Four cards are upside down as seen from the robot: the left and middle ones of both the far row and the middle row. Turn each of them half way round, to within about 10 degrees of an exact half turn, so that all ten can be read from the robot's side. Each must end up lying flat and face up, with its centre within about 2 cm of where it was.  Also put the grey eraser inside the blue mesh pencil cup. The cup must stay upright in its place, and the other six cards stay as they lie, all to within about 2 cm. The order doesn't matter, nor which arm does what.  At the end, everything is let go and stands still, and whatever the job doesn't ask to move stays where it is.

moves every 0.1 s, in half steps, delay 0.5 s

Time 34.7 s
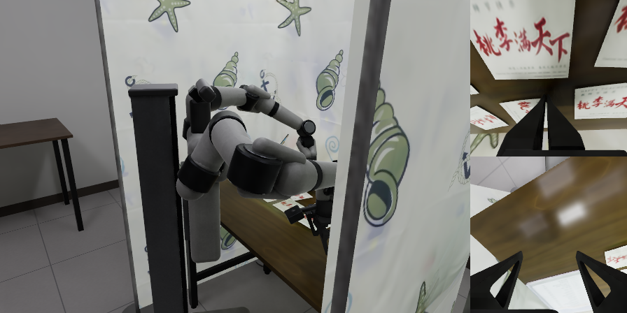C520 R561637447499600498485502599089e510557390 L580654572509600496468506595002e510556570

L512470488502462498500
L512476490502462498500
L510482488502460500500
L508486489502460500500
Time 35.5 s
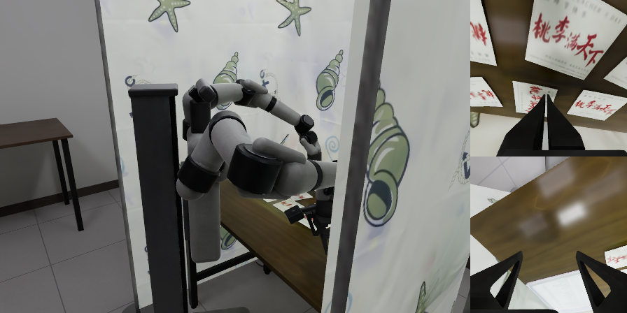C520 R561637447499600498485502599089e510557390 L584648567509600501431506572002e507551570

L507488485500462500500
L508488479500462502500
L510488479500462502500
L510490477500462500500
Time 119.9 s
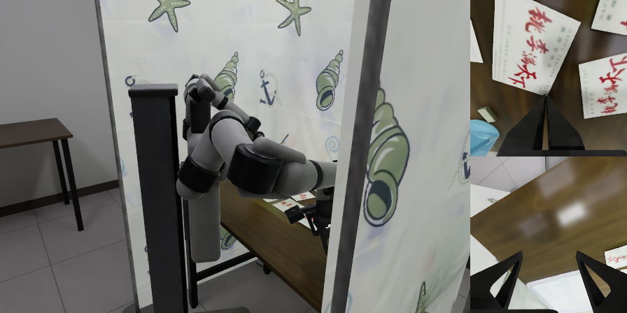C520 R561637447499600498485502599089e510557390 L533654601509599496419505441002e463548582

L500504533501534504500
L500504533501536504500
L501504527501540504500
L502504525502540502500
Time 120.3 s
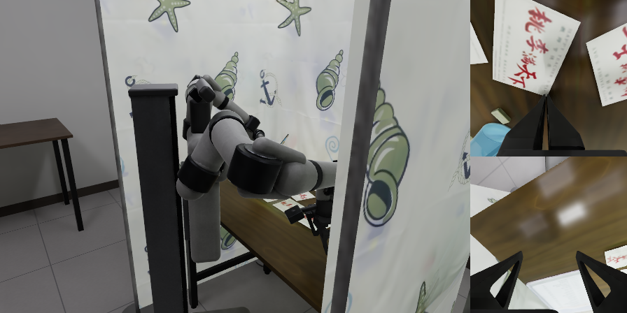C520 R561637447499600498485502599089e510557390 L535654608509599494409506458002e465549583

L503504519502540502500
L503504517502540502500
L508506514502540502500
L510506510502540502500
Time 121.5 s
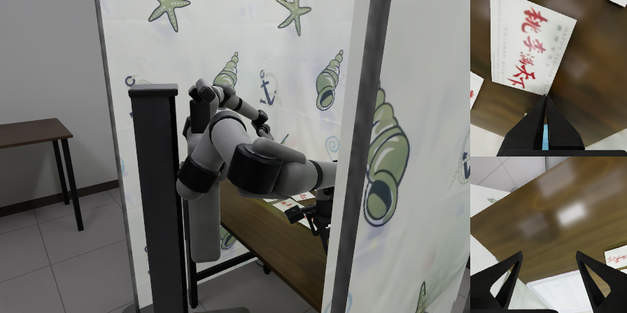C520 R561637447499600498485502599089e510557390 L540654619501600492408504538002e484557585

L525508484498534500500
L521508485498528502500
L510502490500516502500
L505498493500506500500
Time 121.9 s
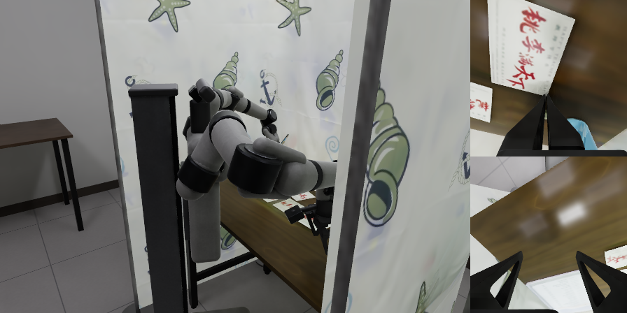C520 R561637447499600498485502599089e510557390 L545654620498600493422503563002e492562585

L503486496
L502478498
L496474497500490500500
L492474497502480500500
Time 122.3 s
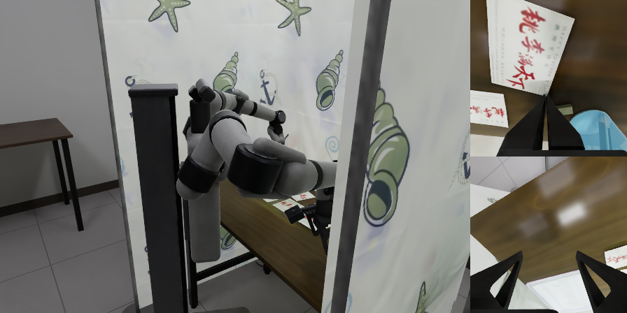C520 R561637447499600498485502599089e510557390 L549654618497600493438503578002e497564584

L487472502504470499500
L485466505505464497500
L484466501503462496500
L484466501503462496500
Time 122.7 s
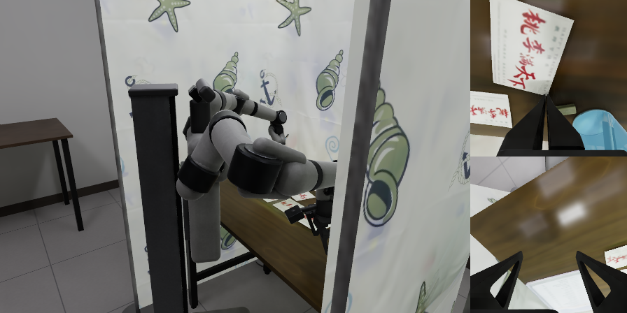C520 R561637447499600498485502599089e510557390 L549653616496600492438504578002e497564584

L482474501505462497500
L479480502505460497500
L478484500502460498500
L478486498502462498500
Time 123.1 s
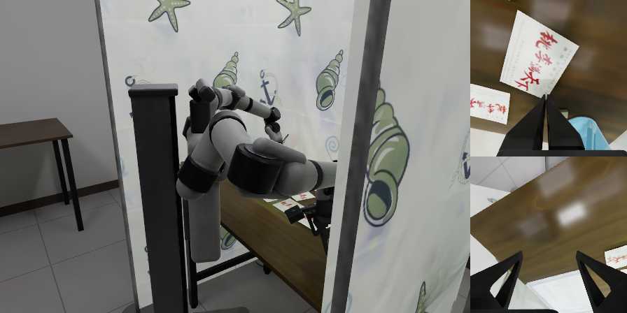C520 R561637447499600498485502599089e510557390 L546650614497599490423504564002e491558583

L480488499502462498500
L478488496502462498500
L478488498502462498500
L478490496500462498500
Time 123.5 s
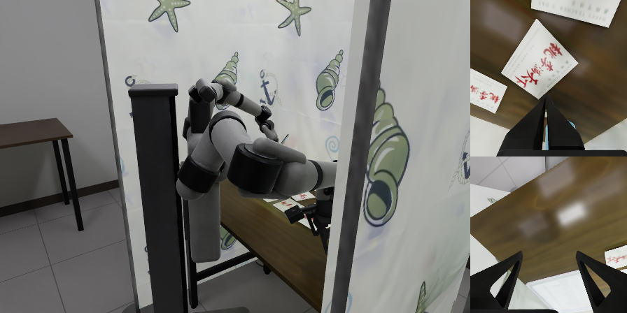C520 R561637447499600498485502599089e510557390 L541648613500600491409504541002e481553584

L478490496500460498500
L477490494500460500500
L477490494500462500500
L479490494500462498500
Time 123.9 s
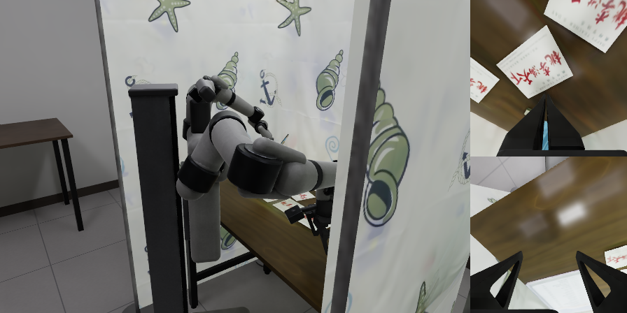C520 R561637447499600498485502599089e510557390 L537648612502600492401504515002e473549583

L477492494500462498500
L477494494500462498500
L479496494500462500500
L481498493500462500500
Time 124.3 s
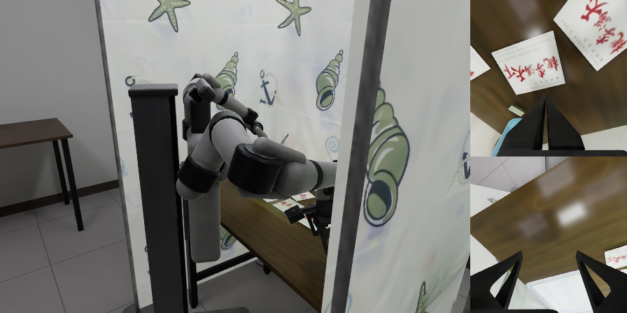C520 R561637447499600498485502599089e510557390 L532647611505600493401504488002e465547582

L491496494500476498500
L493494495500482498500
L492496497502480498500
L494502497500486498500
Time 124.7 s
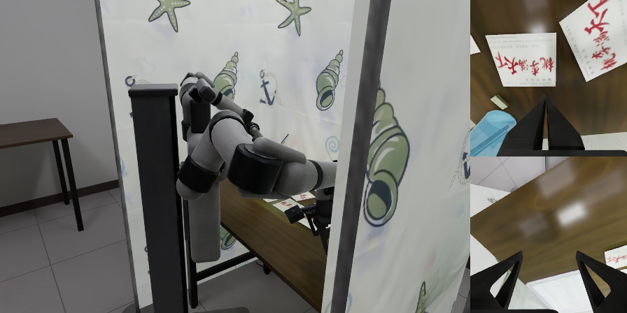C520 R561637447499600498485502599089e510557390 L527648610505600495407503462002e458546580

L498506498
L502508500
L500508498
L500506502
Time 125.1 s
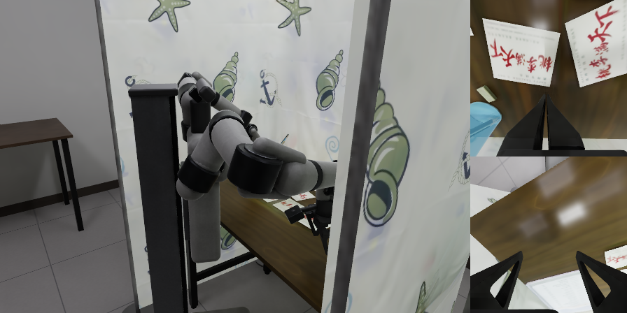C520 R561637447499600498485502599089e510557390 L524648609506600496415503447002e455546580

L502506500
hold
hold
L502496500
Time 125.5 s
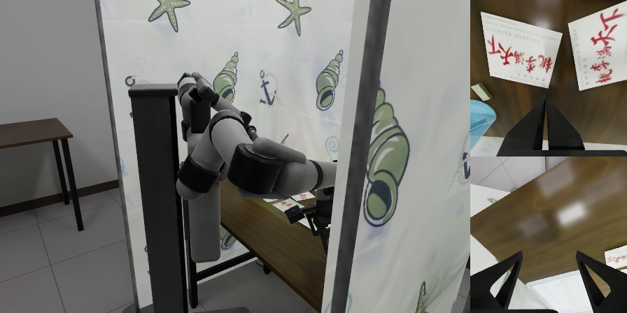C520 R561637447499600498485502599089e510557390 L524650609507600497418504443002e455546580

L502496500
L502496500
L502496500
hold
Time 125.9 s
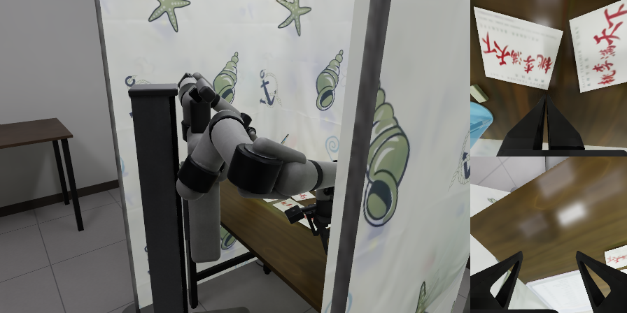C520 R561637447499600498485502599089e510557390 L523651609507600497418504443002e456546580

L501502496
L502506490
L502510486
L502508486
L500510490
L499510496
L498510498
L498508498
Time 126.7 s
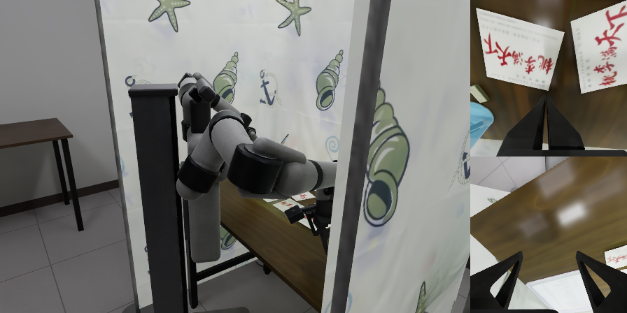C520 R561637447499600498485502599089e510557390 L524652609508600497418505443002e456546580

L498506498
L498506500
L498504500
L496504499
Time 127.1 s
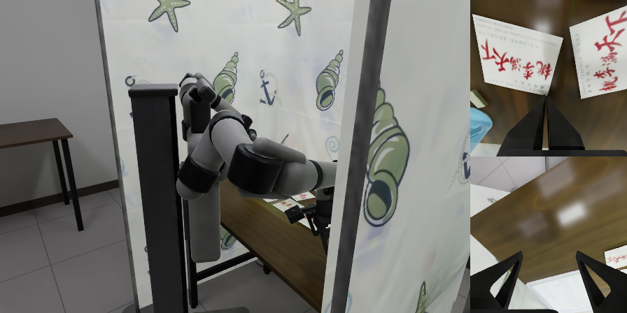C520 R561637447499600498485502599089e510557390 L525653607508600496418505443002e457547580

L496504499
L496504499
L496504499
L496504499
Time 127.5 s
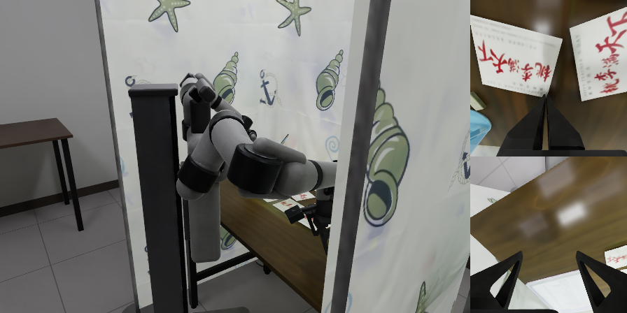C520 R561637447499600498485502599089e510557390 L525654607508600496418505443002e458547581

L496504499
L496504499
L496504499
L496504499
L496504499
L496504499
L496504499
L497502504500508502500
L501502508500516502500
L504502515502530502500
L504502521502538502500
L504502521502540502500
L504504521502540502500
L509502518501540504500
L509504516501540504500
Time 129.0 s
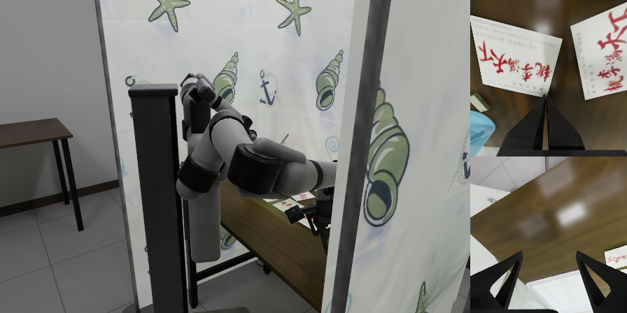C520 R561637447499600498485502599089e510557390 L526654608509599496414506449002e459547581

L510504510501542504500
L510504510502542502500
L515504507502542502500
L518504503502540502500
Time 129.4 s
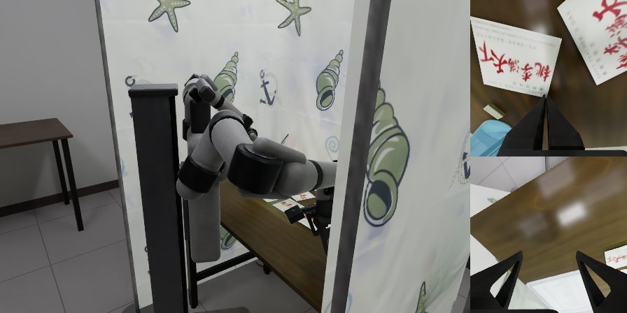C520 R561637447499600498485502599089e510557390 L528654612509599494404507474002e463548582

L522504500502542502500
L525506494500542502500
L528508493500542502500
L530506489500542502500
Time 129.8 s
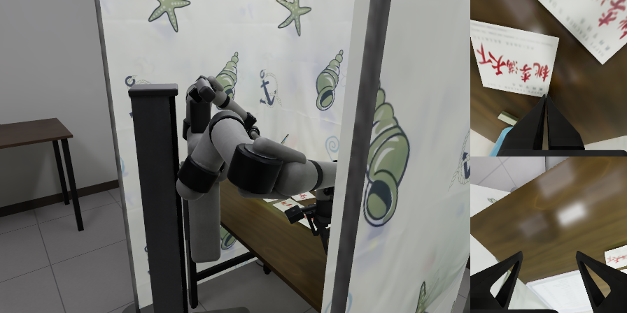C520 R561637447499600498485502599089e510557390 L530654614505600492400505503002e470550583

L531506487500540502500
L533508485500540502500
L533508485500540502500
L533506483500540502500
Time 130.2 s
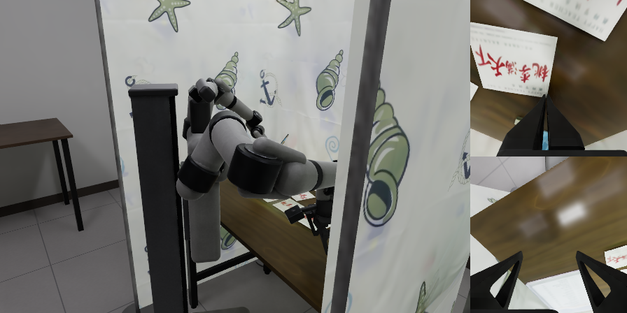C520 R561637447499600498485502599089e510557390 L534654615503600492405505530002e478552584

L532508481500538502500
L534506481500536502500
L532506479500536502500
L530508479500536502500
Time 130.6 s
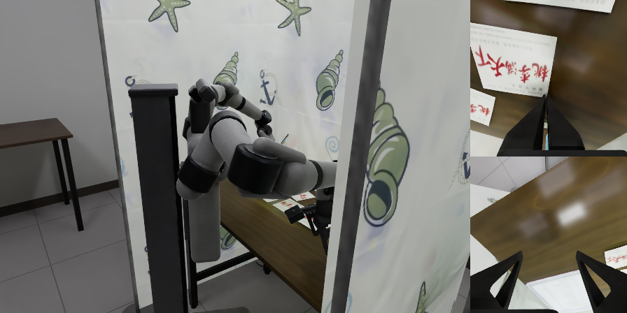C520 R561637447499600498485502599089e510557390 L541654614500600492417505555002e486555583

L519506485500522502500
L515506486500518502500
L514504488500518500500
L510506490500514502500
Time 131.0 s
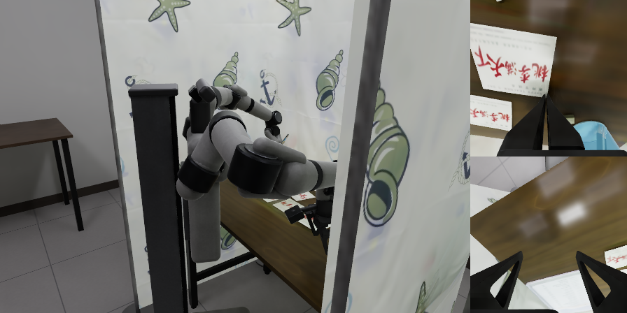C520 R561637447499600498485502599089e510557390 L547654612498600493433504574002e494558582

L505500493500506502500
L501496494
L501488496
L501478496
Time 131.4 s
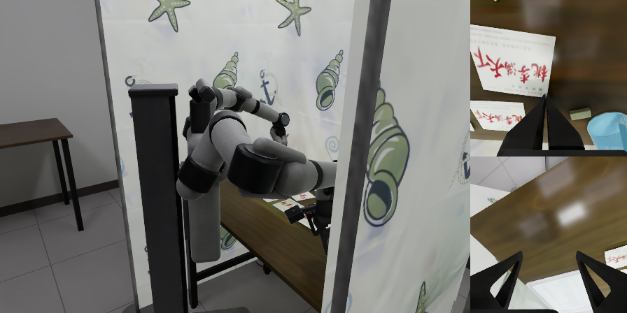C520 R561637447499600498485502599089e510557390 L551654610497600493446504584002e498560581

L502480498
L506484503
L506490501
L502492500
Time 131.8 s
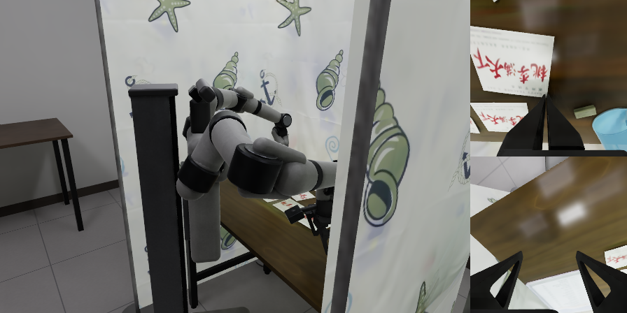C520 R561637447499600498485502599089e510557390 L552654609496600493449504586002e499560580

L500494502
L504492503
L504494501
L500496500
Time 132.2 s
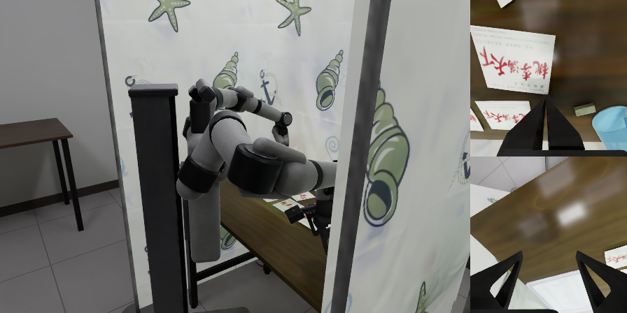C520 R561637447499600498485502599089e510557390 L552652608496600493450504586002e499560580

L500496500
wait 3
L499496504502490498505
L499490506506482499505
L500482512511472498507
L501478516513464496506
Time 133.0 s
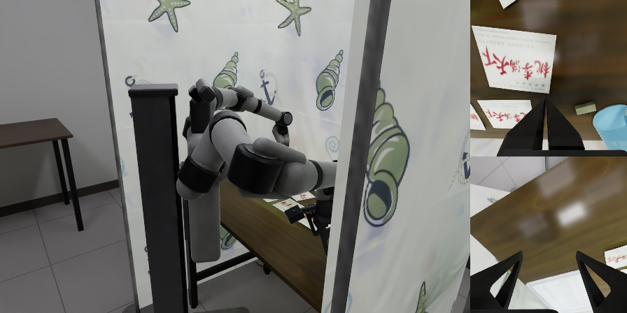C520 R561637447499600498485502599089e510557390 L552652608496600493450504587002e499559580

L501476516513462496509
L501476516513462496506
L501478516513462496509
L499480516513462496506
L497486518513462496509
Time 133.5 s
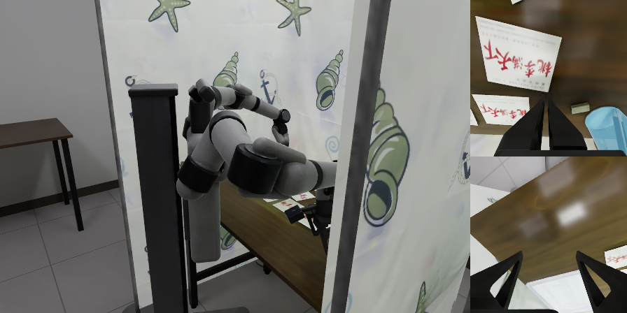C520 R561637447499600498485502599089e510557390 L552650609496600497438500579006e497557580

L497492516513460498506
L497496516513460498508
L498496514513462498506
L498496514513462498508
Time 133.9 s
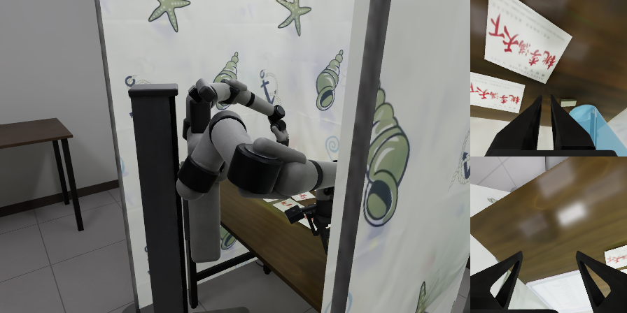C520 R561637447499600498485502599089e510557390 L553647611498600505420495560016e491552580

L498498514513462498506
L496498511513462498508
L496500513513462498506
L496498513513462498506
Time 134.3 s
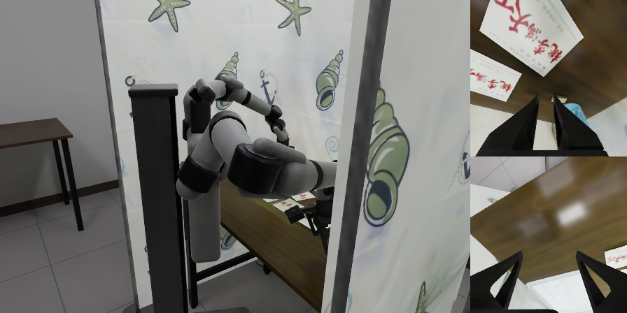C520 R561637447499600498485502599089e510557390 L553645614497599514407492536025e487549580

L496498511513462498500
L497500508513462498500
L501500508513462498500
L499502508512462500500
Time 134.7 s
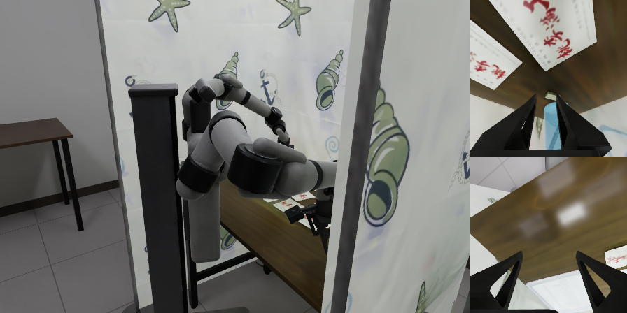C520 R561637447499600498485502599089e510557390 L552645617494598521401492509034e485547579

L496502510512462500500
L499506508511464498500
L496510511511464498500
L498510512508476499500
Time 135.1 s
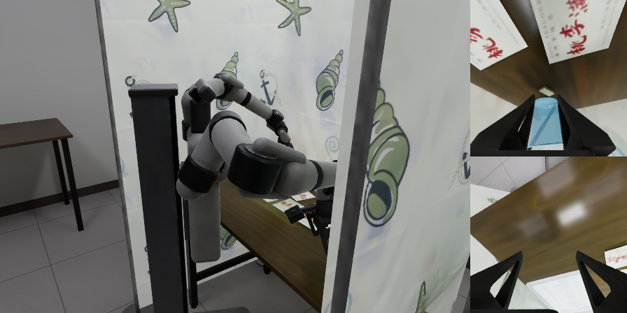C520 R561637447499600498485502599089e510557390 L552645620489595528402494481038e486547579

L500508514504488501500
L498510514502492500500
L495510515502492498500
L496510513502494498500
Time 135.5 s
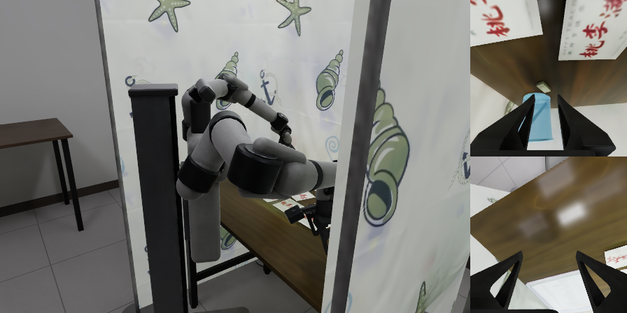C520 R561637447499600498485502599089e510557390 L551645622482593532410498456038e490548578

L498506510
L501502506
L504500503
L504498503
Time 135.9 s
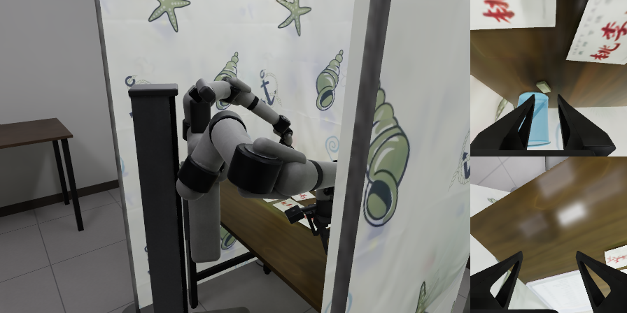C520 R561637447499600498485502599089e510557390 L550647624479592533414499449038e493550578

L504498503
L503498505
L501500504
hold
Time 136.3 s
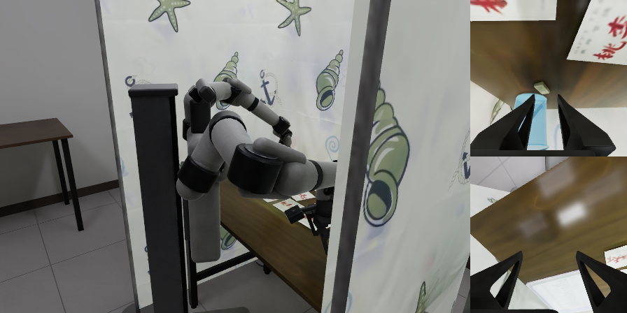C520 R561637447499600498485502599089e510557390 L549648625478592533415498447038e493551578

hold
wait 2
L500506510
L499514516
L497518516500498502500
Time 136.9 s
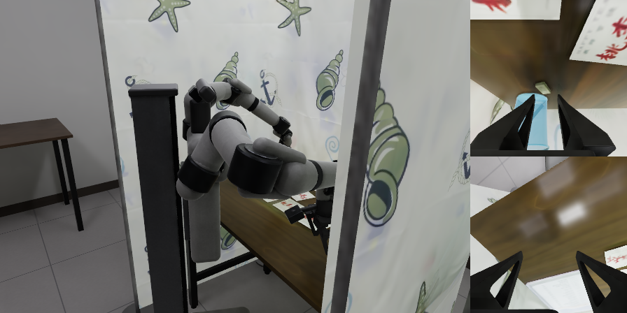C520 R561637447499600498485502599089e510557390 L549648626478592533415499447038e493551578

L498516510
L501514504
L500514502
L497514504
L500510502
L500508502
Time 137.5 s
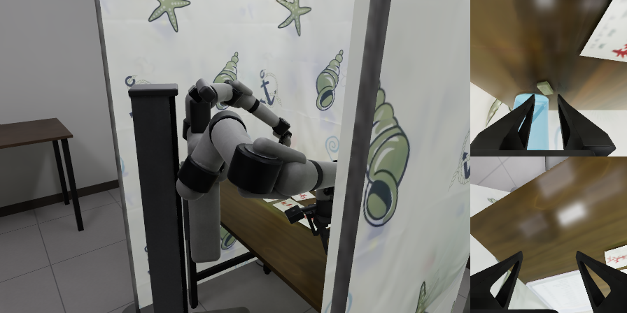C520 R561637447499600498485502599089e510557390 L549650629477591533417500444038e495553579

L502508502
L500506500498502500472
L500504498498502500472
L498502498498502502483
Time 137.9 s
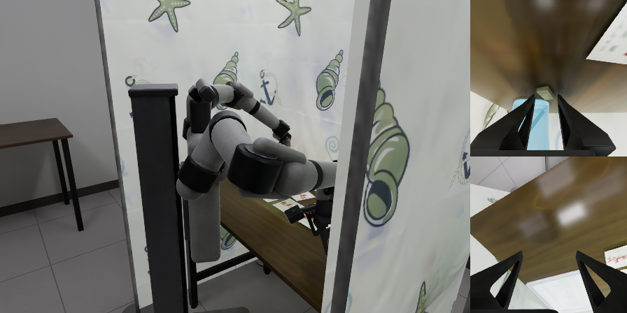C520 R561637447499600498485502599089e510557390 L548653630477591533417499444038e496555579

L495500495498502502495
L497500495498502502495
L496498497500502502495
L499500496500502502504
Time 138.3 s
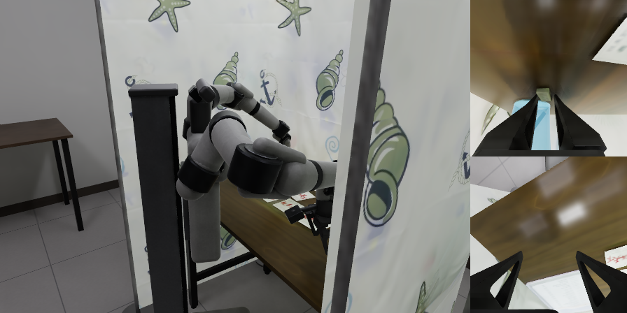C520 R561637447499600498485502599089e510557390 L549654631478592533417500444022e496555579

hold
L498498498
L496498497
L499500496
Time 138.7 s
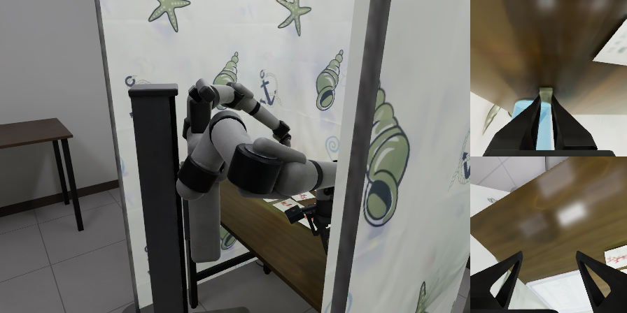C520 R561637447499600498485502599089e510557390 L549654630478592533417500445017e496555579

L501500496
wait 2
L503482492
L506464487
L510432488497496495500
L505410493493490493500
L498398502492486488500
L498398502490484488500
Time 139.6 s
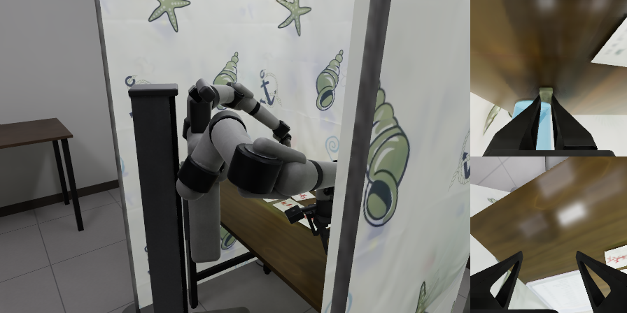C520 R561637447499600498485502599089e510557390 L549654629478592533416500445017e496555579

L495406507486482487500
L493410515484480485500
L490438545485478483500
L484466570484476485500
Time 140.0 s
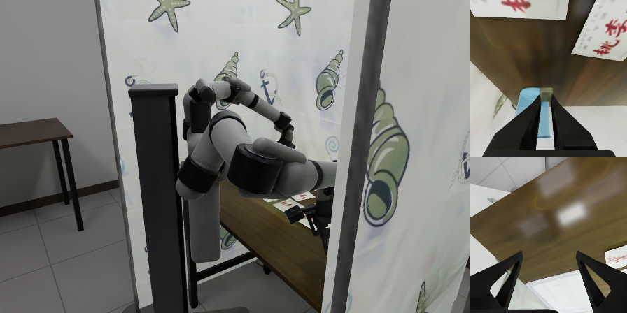C520 R561637447499600498485502599089e510557390 L551641626479593529418499443017e492549578

L481494564487480492500
L479510553487484494500
L488506545487486492500
L488502545491486492500
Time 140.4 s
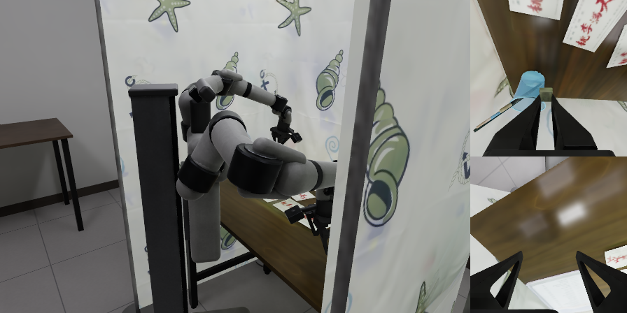C520 R561637447499600498485502599089e510557390 L550624627484597517425499434017e485544577

L490504535493488495500
L494504525493492495500
L497508520494494497500
L498510514496494497500
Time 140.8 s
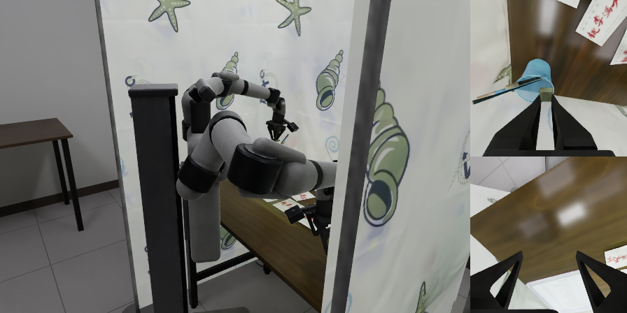C520 R561637447499600498485502599089e510557390 L547622639490599506433498426017e485546579

L500512512496496497500
L500508512496496497500
L498510514496496497500
L498510512496496497500
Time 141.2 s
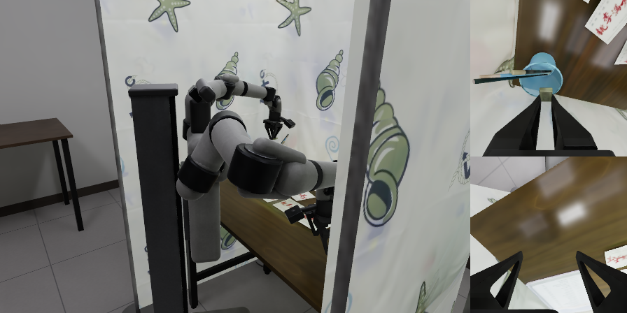C520 R561637447499600498485502599089e510557390 L545622646493600501438496421017e488549581

L499506508
L499502504
hold
hold
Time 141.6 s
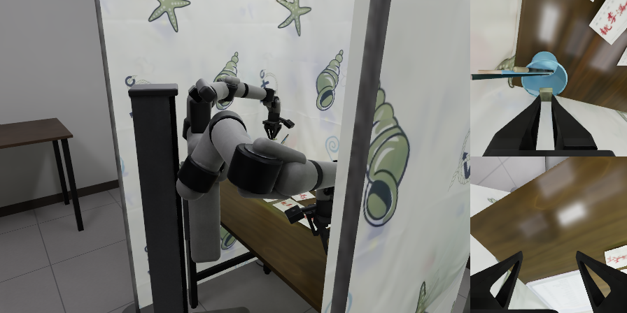C520 R561637447499600498485502599089e510557390 L545624648495600498440495420017e490551581

hold
hold
hold
hold
